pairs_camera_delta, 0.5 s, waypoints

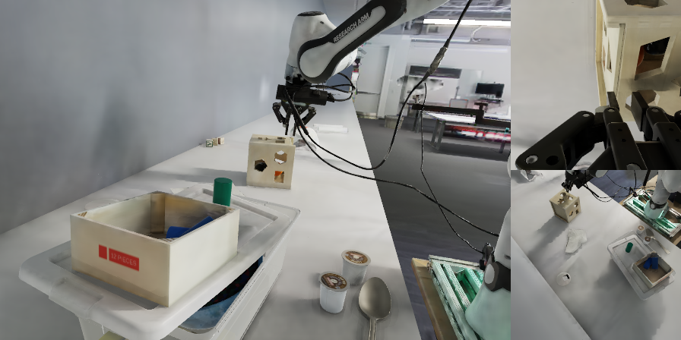R 112 -124 1019, -8 79 61, -99 -13 4, 20. Camera 341, 7 -95 -29

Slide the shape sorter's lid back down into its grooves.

position x=+11 y=-69 z=-36 rotation rx=-0.8 ry=+0.0 rz=-0.5
